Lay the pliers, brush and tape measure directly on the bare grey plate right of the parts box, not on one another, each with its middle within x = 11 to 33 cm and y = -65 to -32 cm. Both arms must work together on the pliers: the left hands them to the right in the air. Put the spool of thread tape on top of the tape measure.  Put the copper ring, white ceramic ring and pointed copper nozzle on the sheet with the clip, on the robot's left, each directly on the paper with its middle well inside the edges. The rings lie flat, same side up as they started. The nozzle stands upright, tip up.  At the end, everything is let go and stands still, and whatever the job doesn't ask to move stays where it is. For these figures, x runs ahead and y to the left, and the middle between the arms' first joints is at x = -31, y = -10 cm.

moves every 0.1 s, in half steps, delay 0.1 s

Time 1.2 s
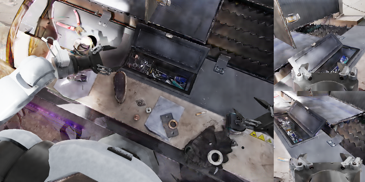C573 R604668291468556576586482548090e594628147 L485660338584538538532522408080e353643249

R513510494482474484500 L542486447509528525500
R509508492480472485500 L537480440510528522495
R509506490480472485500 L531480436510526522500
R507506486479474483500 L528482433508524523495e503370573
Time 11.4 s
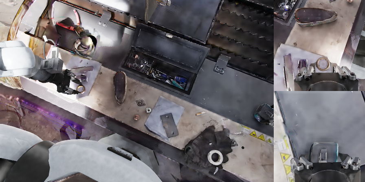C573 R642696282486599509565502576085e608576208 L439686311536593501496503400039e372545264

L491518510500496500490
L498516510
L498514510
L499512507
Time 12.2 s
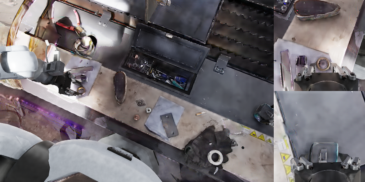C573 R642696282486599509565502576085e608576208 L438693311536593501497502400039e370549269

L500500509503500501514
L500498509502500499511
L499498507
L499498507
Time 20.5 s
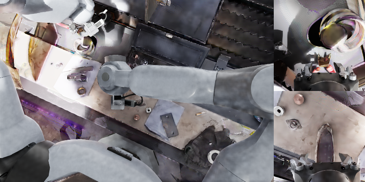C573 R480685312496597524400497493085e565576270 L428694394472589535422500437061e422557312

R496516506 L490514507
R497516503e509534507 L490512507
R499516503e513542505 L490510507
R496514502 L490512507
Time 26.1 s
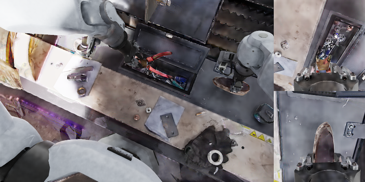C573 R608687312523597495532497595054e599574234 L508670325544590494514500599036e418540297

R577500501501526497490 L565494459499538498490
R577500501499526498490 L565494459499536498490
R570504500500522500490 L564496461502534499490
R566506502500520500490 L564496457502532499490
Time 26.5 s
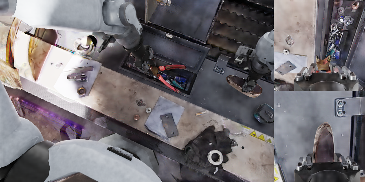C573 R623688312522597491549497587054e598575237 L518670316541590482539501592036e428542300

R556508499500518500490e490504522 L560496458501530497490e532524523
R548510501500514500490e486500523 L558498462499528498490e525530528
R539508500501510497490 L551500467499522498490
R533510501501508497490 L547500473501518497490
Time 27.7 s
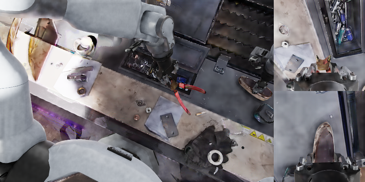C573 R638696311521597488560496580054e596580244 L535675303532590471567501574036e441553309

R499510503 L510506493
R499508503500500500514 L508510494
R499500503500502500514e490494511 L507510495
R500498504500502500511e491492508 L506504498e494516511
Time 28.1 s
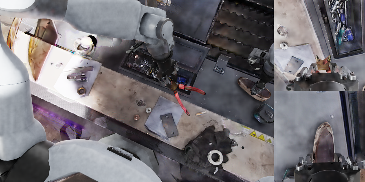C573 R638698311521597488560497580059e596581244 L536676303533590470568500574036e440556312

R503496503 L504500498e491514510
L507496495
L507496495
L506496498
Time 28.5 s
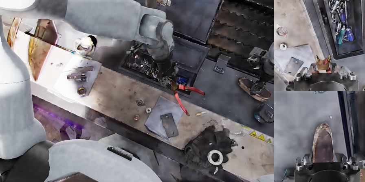C573 R638697312522597488561496579066e595580245 L536677303532590470568500573036e439558313

L506496498
L504496498
hold
hold
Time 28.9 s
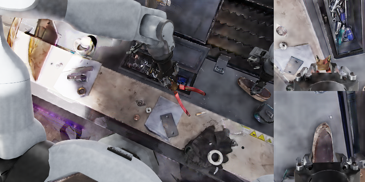C573 R638697312521597488561496579066e595580245 L536677303533590470568500573036e439558313

hold
R497478499
R497458499
R483442501503496503500
R469442498503494507500
R450452496504492514500
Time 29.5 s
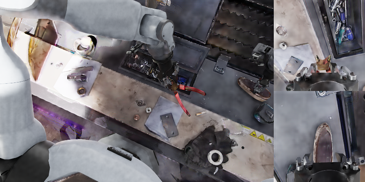C573 R636689312520597489560497580066e595575242 L536677303533590470568500573036e439558313

R439462496506490513500
R432472495506488515500e499460468
R428478494507488517500e496464471
R433480492505488517500
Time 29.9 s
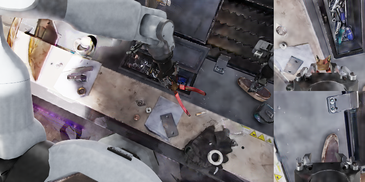C573 R623682311510599494554499584066e595568236 L536677303533590470568500573036e439558313

R431484491505488517500
R430484494508488518500
R426484495508486518500
R428484494506486519496
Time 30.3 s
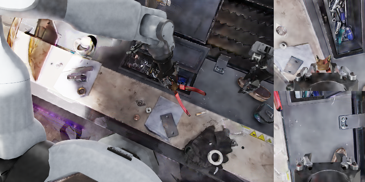C573 R609679310498600499547502588066e596565229 L536677303533590470568500573036e439558313

R426482495507486521500
R428482494509486520494
R430482494508486518500
R428484494508486518495
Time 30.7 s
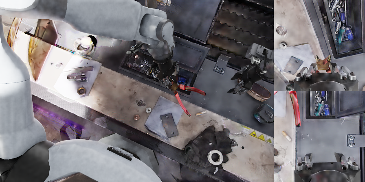C573 R595676309484599503538503593062e599564223 L536677303533590470568500573036e439558313

R428482494506486519500
R428482494506488519495
R428482494508488518500
R432484495507488517494
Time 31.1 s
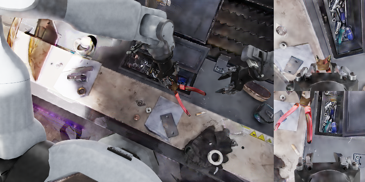C573 R580672308470595505528503596057e600565219 L536677303533590470568500573036e439558313

R437486495506490513500
R444486496505492511495
R452488495504494509500
R462490497503494507495
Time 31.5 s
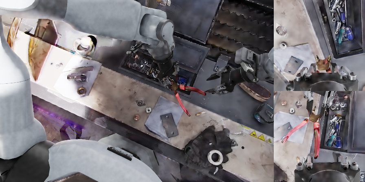C573 R568670307461592507522502597051e601566217 L536677303533590470568500573036e439558313

R468492497502496506500e496492500
R473494499502496504500e496492500
R479496496502496504500
R480494498
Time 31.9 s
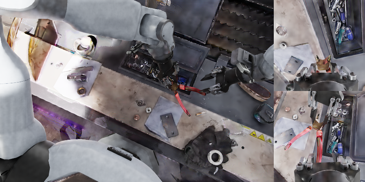C573 R562668307458590507519502598047e601565216 L536677303533590470568500573036e439558313

R481496497
R484496498
R485496500
R485496500
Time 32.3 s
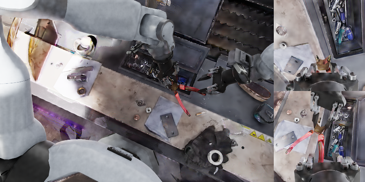C573 R559668306457590507519502598047e601565216 L536677303533590470568500573036e439558313

R484498498
R488498498
R494498501
hold
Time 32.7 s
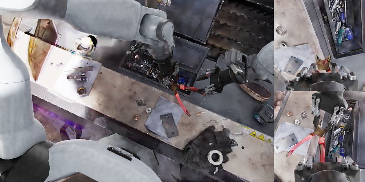C573 R557668306457590507518502598047e601565216 L536677303533590470568500573036e439558313

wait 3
R496508500
R491520500
R488524497
R489522496
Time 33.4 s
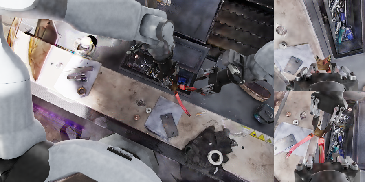C573 R555670307457590507519501598047e601565217 L536677303533590470568500573036e439558313

R490518498
R493518499
R493516499
R493514499
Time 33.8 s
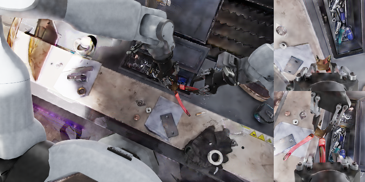C573 R554673307457590507519501598047e601566219 L536677303533590470568500573036e439558313

R493514499
R495514498
R495514498
R495514498
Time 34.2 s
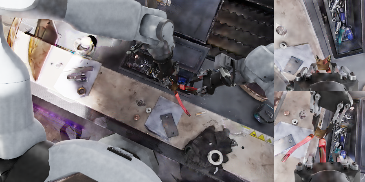C573 R553675307457590507519501598047e601567220 L536677303533590470568500573036e439558313

R496508500501498502461
R499504498501498502461
R502502499500500500472
R503502501500500500489
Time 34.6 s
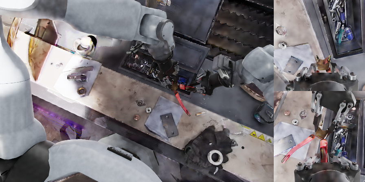C573 R552676307456589507518501598019e601567220 L536677303533590470568499573036e439558313

R503502501500500500489
R503502501500500500489
L499502498498500501526
L499502498498500501526
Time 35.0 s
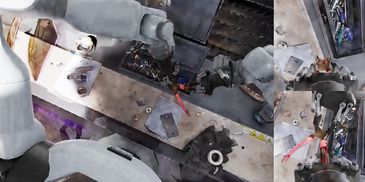C573 R552676307456589507518501598019e601568220 L536676303533589470568500573038e439557313

L492484506500500500520
L482466514500500500506
L477464512497486503500e459488496
L476474506497474508500e458490494
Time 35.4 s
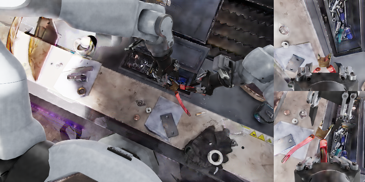C573 R552677307456590507518501598019e601568220 L534672304533589470567501575060e436556312

R520504500 L477484493493468509500
R540508502 L480490489493466509500
R561516504 L479500487494466511500
R568518505 L478504485492466512500
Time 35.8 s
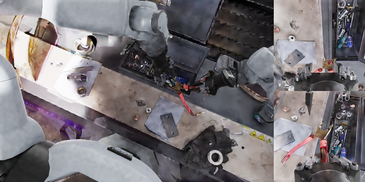C573 R559678307456589507517501599019e602569220 L531669303534591475544509590060e429554311

R572518506 L481504486491466510500
R572518506 L484506487493466509500
R572518506 L485506485494466511500e511468476
R571518504 L484506483492466512500e521460467
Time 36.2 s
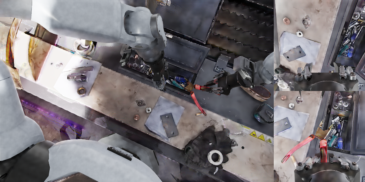C573 R573682308456589507517501599019e604573220 L530669300534591477518517597060e427551308

R572518506 L481510491495466513500
R572518506 L480512494495466513500
R572518506 L482512488492468512500
R572518506 L484510489492466512500e526468469
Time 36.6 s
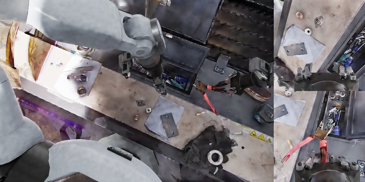C573 R585685309456589507517501598019e605576222 L529670298532593481495522597060e429546304

R568520505 L483512490494466511500e531466467
R563522505 L482512493497466512500
R550522504 L481512491493466514500
R541520504 L485510491492466512500
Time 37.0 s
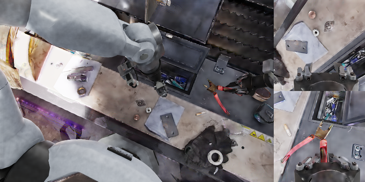C573 R598689309456590507518501598019e605580225 L528671297530594484468526591060e434541299

R530518504 L486510493494466511496e508496494
R524518505e494508522 L485512491495466513500e503500501
R515516504e493504523 L489510485492466512500
R513518501 L490510487493468509500
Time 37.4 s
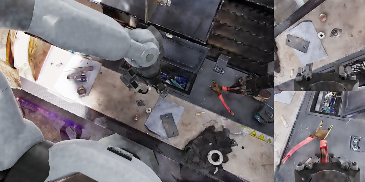C573 R604692310456589507518501598019e605583228 L526673296526596486444527578058e436539297

R511516500 L487510490494468511500e501506506
R504516500 L483510492492466512500e493516518
R501514502 L491510484491466510500
R500514500 L490510487493466509500
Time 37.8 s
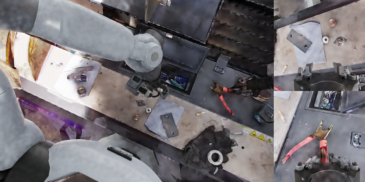C573 R606696310456590507518501598019e605585230 L525674295522597487424525560057e437539297

R500514500 L488510488494466511495e497516519
R498514501e493500514 L485510491492466512495e487526530
R498508501500498500514e493496514 L492510482489466509495
R500504500500498500514 L492510486493466509500
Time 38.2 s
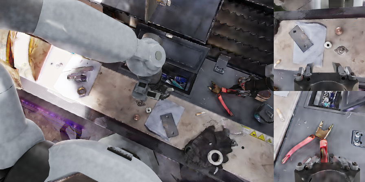C573 R606698310456589507518501598020e604585231 L523676293518597487410522537053e438542300

R499502498500500500511 L491510489494466511500e499522522
L488510488492466512500e491530530
R498502496 L492512482491466508500
L492510486493466509500
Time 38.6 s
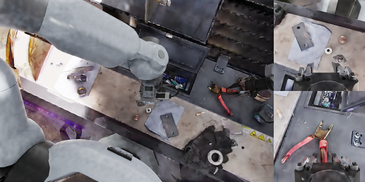C573 R606698311456589507517501598031e604585232 L522678292514598486402516511052e438545303

L488512488494468511495e498524520
Re493494509 L488512488493472509495e493530529
Re494492511 L494510485492476506495
L493508490494478507500
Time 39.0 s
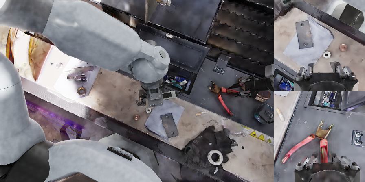C573 R606699310456589507518501598031e604585232 L519681290511598485401509488048e438548306

L494508492496482506500
L495508493497486503500e492524521
L495506493497488503500e486528523
L493506490495490504500
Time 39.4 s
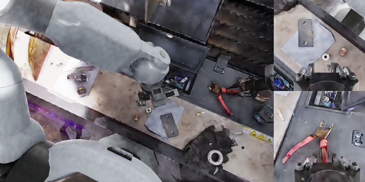C573 R606698310456590507518501598031e603584233 L518682290509598484403505475046e438551308

L496506491497492503500
L496506495499492503500
L495506493e492518512
L493508490e489520516
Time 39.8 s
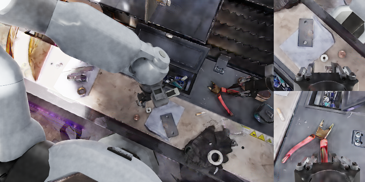C573 R606698310456589507518501598031e603584233 L517683289508598483405503469046e437553310

Re493494509 L493512488
Re494494511 L494514492
L496510495
L497506499
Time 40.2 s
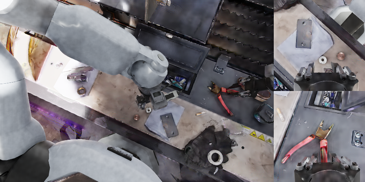C573 R606698310456589507517501598031e602583234 L516684287508598483405503469046e436555312

L497504499
L498504501
L498504501
L498504501
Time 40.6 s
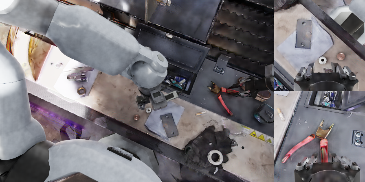C573 R606699310456590507518501598031e602583234 L516685287508598483405503469046e436556312

hold
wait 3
R499480498 L501510497
R498458496 L501520497
R493448479499498498500 L500524496
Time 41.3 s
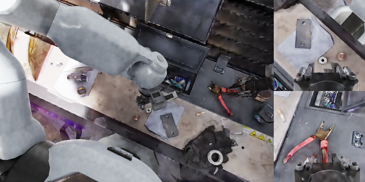C573 R605696310456589507517501599031e602581233 L516686287509598483405503469046e436557312

R487450460499496498500 L500522496e505524515
R480464443499494498500 L501520497e500524515
R477474436498494496500 L502516495
R472484430498492496500 L503512497
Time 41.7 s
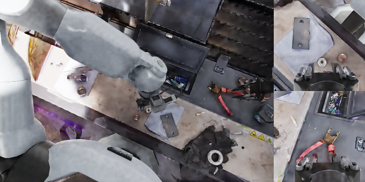C573 R603687302458590505514501599031e603573223 L516691286508598483405502470046e438560315

R470488432500492496500 L502510499
R472492430500492496500 L502512499
R470492430498490496500 L502512499
R470492430498490496508 L502512499
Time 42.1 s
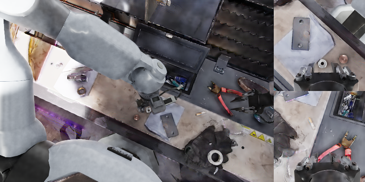C573 R598685288461592503508500600031e603567210 L517693286508598483405503470046e439562316

R472492431499492494508 L501512502e500516509
R472492431499492494512 L501508502498498501466e497516508
R470492430500490496508 L502502499498498501466
R470492432500490496511 L497502499498500501476
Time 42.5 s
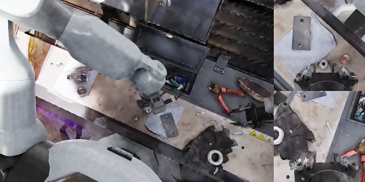C573 R593683273465594500501500600044e603564195 L517695286509598483405503469026e439564317

R470492432498490496508 L497502497498500501488
R470492432498490496511 L497502497498500501487
R472494431499492494507 L495502498501498502487
R471494434500492496511 L497502497
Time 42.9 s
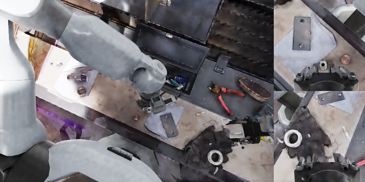C573 R588681261468595497495501600054e601564183 L517695286509598483405503469026e439564317

R471492438501492497508 L497502497
R477494447499494498511 L497502497
R480496454499496498507e477480468 L497502497
R486496463498496496511e477476477 L497502497
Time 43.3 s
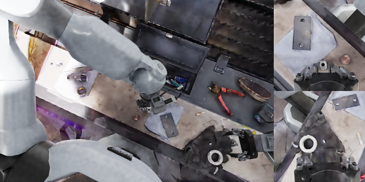C573 R583680250471596496491501600066e598564171 L517695286509598483405503468026e439564317

R490496467498496496508
R491498474499498498510
R492500477500498500506
R495500483
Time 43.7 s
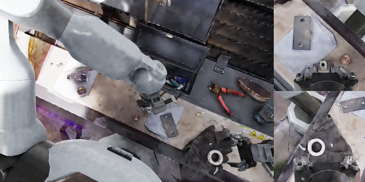C573 R581679244472596495489502599077e594560167 L517695286509598483405503468026e439564317

R495500485
R496500486 Le495508504
R495500485 Le495508504
R496502486 L497502497
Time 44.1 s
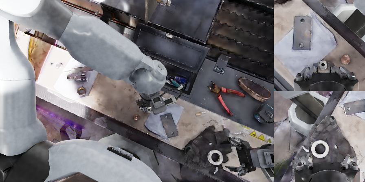C573 R580679241472596495488502599079e592559165 L517695286509598483405503468026e439565317

R496504486
R497502493
R498500496 L497502497
L497502497
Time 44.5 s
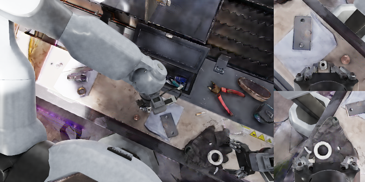C573 R579680239472596495488502599079e591558164 L517695286509598483405503468026e439565317

L497502497
L497502497
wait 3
R499512498 L495480498
R497522497 L493460499
R492524497 L480448509499492498490
R493522499 L464448513499486498490
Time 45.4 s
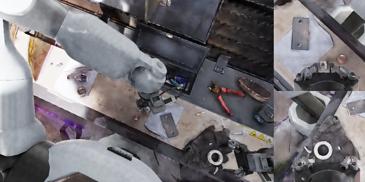C573 R579683238473596495488501599079e592559164 L515689286508598483406502467026e433562316

R493518499 L444464516499480498490
R493516499 L437478516502478499490
R496514500 L433492516500476500490e426476475
R496514500 L435494515500476500490e430474469
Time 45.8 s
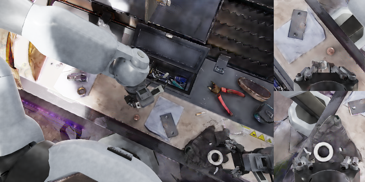C573 R578685238472596495488502599079e594561165 L504685290511598484411502454026e420559313

R496514500 L431498521502474499490
R496514500 L432498519502472499490
R494512501 L431498517500472500490e425488463
R494512501 L434498518499470498490e431480456
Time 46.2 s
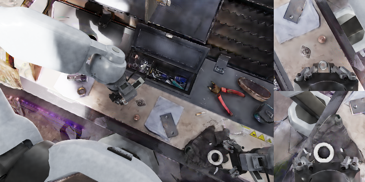C573 R577688238472596495488502599079e595563165 L490685294513598486421502438026e404557308

R496508502500500500464 L433498521500470500490
R498504501500500500464 L432500519500468500490
R500502500500500500474 L434498518502468499490
R498502501500500500488 L435498517502468499490e440486441
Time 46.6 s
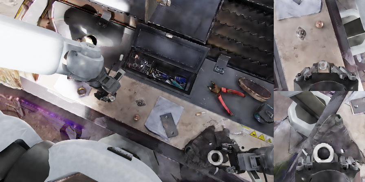C573 R577689238473596495488502599057e596563166 L475685299516598490437502422026e389556299

R498502501500500500488 L436498519499470498490e451476436
R498500501500500500488 L431498521500470500490
L433500521502468499490
L434500518502470499490e455488432
